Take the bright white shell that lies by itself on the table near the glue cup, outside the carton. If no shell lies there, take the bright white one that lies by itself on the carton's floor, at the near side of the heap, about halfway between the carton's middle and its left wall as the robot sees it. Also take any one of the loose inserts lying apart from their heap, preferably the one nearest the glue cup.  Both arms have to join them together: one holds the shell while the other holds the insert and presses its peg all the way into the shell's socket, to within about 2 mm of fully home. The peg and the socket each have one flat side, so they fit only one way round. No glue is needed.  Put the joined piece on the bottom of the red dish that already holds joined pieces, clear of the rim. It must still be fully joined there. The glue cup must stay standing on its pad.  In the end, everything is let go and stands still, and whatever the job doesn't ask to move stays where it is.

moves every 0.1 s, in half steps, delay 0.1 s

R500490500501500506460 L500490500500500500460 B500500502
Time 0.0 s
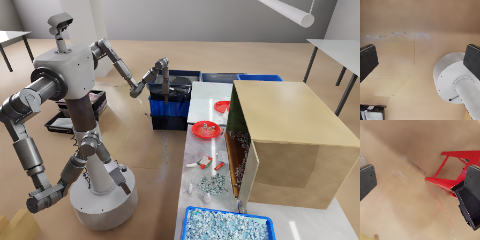C534 R435718424530595497553481417094e367699403 L479716636503600499493499400094e424689647 E500541

R497482506501500512460 L500480498500498502460
R499476506502500514460 L502476498500482502460
R499476506504498514468 L502476498500466500468
R499476506504498514484e545474491 L500476498498462500484
R497478506502500514495e545472487 L500476498498462502495
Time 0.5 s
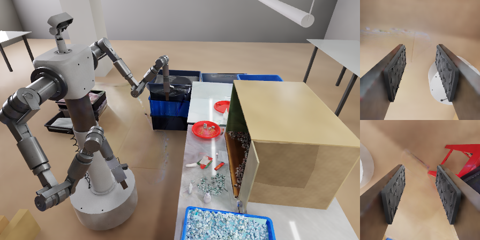C534 R434711424517598498554489417028e378693403 L479709636501600500516500401028e427686642 E500541

R496476504502498514500 L502476498500462502500
R499476506504498514500 L502478498500462502500
R499476506504500514500 L502478496500464502500
R497478506502498514500e537470490 L502476496500464500500
R499486506501498510500e524474481 L500486498498470500500
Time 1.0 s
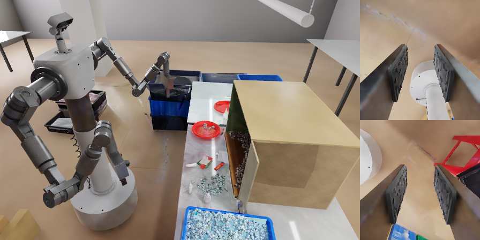C534 R434705425506600499555496417027e387687401 L479703636500600501548501413027e430683635 E500541

R498492502 L500496498498478500500
R496494504 L500500498500482500500
R497496506502500504500 L500500498500482500500
R497496506e508484481 L500500498498482500500
R496496504500498504500e507480475 L502500498498482500500
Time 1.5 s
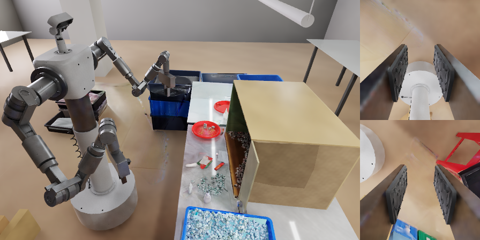C534 R434704425504600499554498416027e390684399 L479703636500600501562501421027e430682632 E500541

R496496502 L502500498500482500500
R498496504500500504500 L500500498500482500500
R498496504503500506500 L500500498500482500500
R497496506e506482481 L500500498500482500500
R497498506e503480475 L500500498498486500500
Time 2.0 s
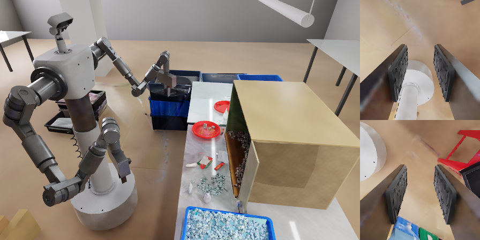C534 R434703425501600500554499416027e392681396 L479703636499600501574501433027e430682628 E500541

L500500498498454498500
R498500504 L500502498500418500500
R496500504 L500502496500450500500
R496500504e503494494 L500500496498490500500
Re503492492
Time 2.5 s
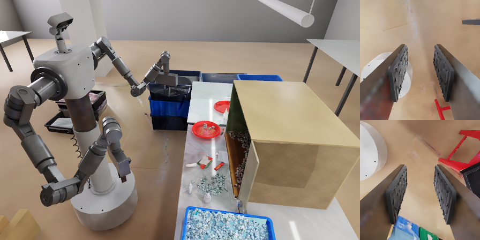C534 R433703425501600500555500417027e392679393 L479703636499600500594501465027e430680622 E500541

hold
hold
hold
L507498487502498498500
L512498479504496496500
L511498477504494496500
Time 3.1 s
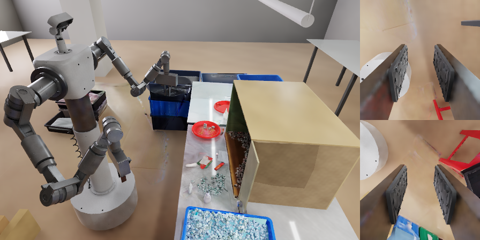C534 R433703425500600500555500417027e392678392 L480702634501600501594499467027e430680621 E500541

L511498477502494496500
L511498475502494496500
L511498475502494496500
L511498475502494496500
L509500475502494496500e496504498
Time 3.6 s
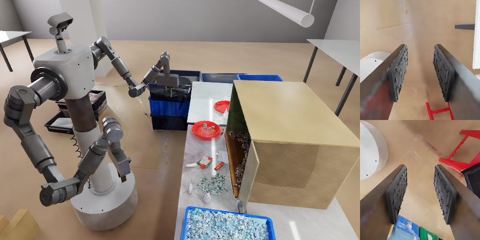C534 R433703425500600500555500417027e392678392 L483702628505600503596496472027e429679616 E500541

L509500475501494494500e496506502
L509498477502496496500
L507498475502496496500
L507498475502494496500
L507500475502494496500
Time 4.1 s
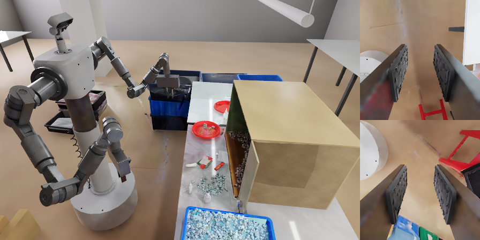C534 R433703425500600500555500417027e392678392 L486700621510599505597491477027e428679614 E500541

L507500473500496496500e499506506
L507500473500496496500e501506512
L505500475502496496500
L503500475500496496500
L505500473500496496500
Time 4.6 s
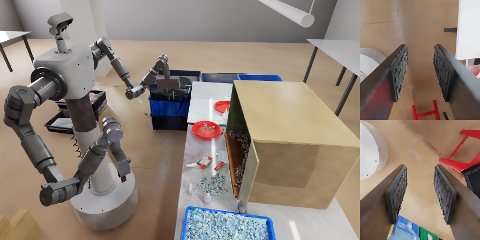C534 R433703425500600500555500417027e392678392 L488700614514599506597488481027e428680612 E500541

L505500473500496496500e501504506
L503498473500496496500e502506514
L501500476500496496500
L501500474500496496500
L503500471500496496500
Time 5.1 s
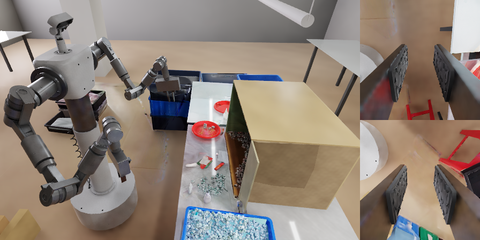C534 R433703425500600500555500417027e392678392 L489700607518598507598484485027e427681612 E500541

L503500471500496496500e503504512
L501500474498496496500e506504521
L499500478498498496500
L499500474500496496500
L499502472500496496500
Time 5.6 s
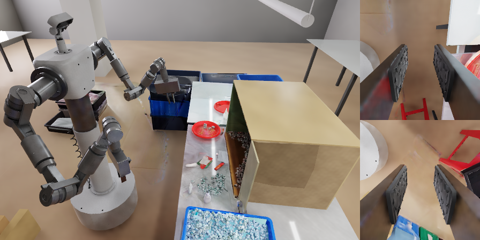C534 R433703425500600500555500417027e392678392 L489700599521598506597479489027e427681612 E500541

L499500474498496498500e506502513
L499500474498496498500e511500523
L499500476500498496500
L497502476498496496500
L497502472
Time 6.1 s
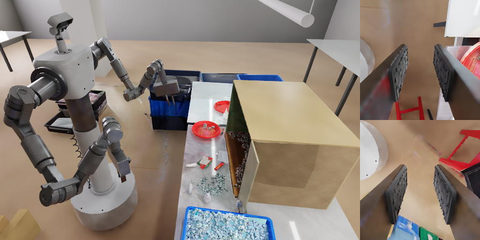C534 R433703425500600500555500417027e392678392 L489700592524597505597476493027e427681612 E500541

L497500472498496498500e508500513
L497500474498496496500e511500523
L497502476500498496500
L495502474498496496500
L495500474e505498507
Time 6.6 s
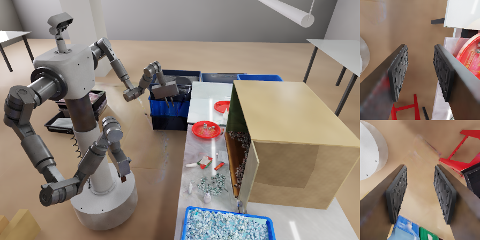C534 R433703425500600500555500417027e392678392 L488700585527596504596473497027e427681612 E500541

L495500474498496498500e512496515
L495500474498496496500
L495502474
L493502475496498498500e507498507
L493500475496496498500e510496513
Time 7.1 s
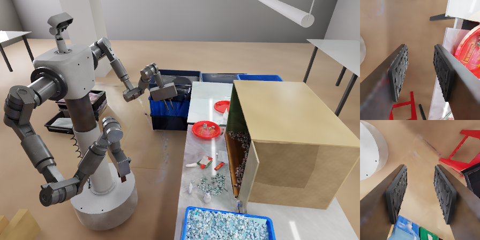C534 R433703425500600500555500417027e392678392 L485701577528596502596472501027e427681611 E500541

L493500477498496498500
L493502475498496496500
L493502475e502500504
L491502475496498498500e507496505
L491502477496498498500
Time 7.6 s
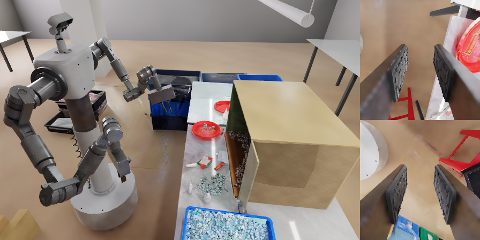C534 R433703425500600500555500417027e392678392 L484701570531595500595470505027e427681611 E500541

L491502475498496498500
L491500475498496498500
L494500485
L494502487498498498500
L492502485
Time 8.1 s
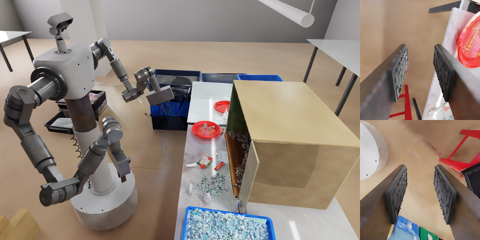C534 R433703425500600500555500417027e392678392 L482701566532595500594468508027e426681609 E500541

L492502485498498500500
L494500485
L494500487498498498500
L495502489
L495502489498498500500
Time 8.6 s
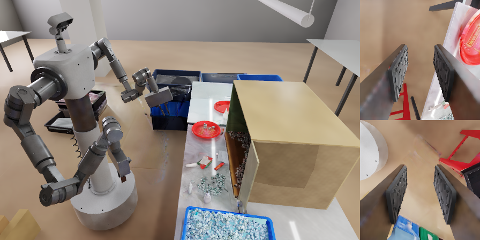C534 R433703425500600500555500417027e392678392 L481701562533594499594467509027e425682607 E500541

L495500489
L497502490
L497502492498500498500
L497500492
L497500492
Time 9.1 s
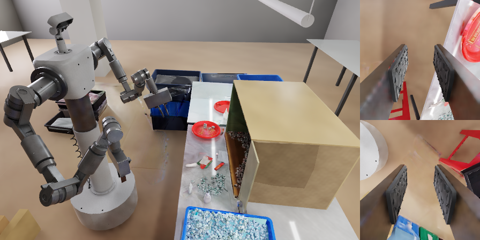C534 R433703425500600500555500417027e392678392 L480701560534594497594467510027e424682605 E500541

L497500492498498500500
L497502494
L498502496
L498500496
L498500496
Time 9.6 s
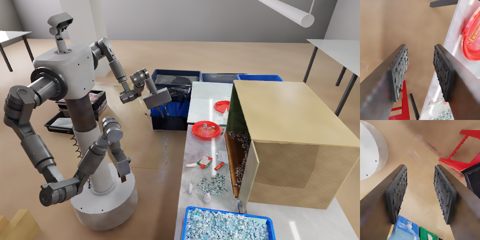C534 R433703425500600500555500417027e392678392 L479701558534594497594467511027e423682604 E500541

L498500496
L499500494498498500500
L499500494
L498500496
L498502496
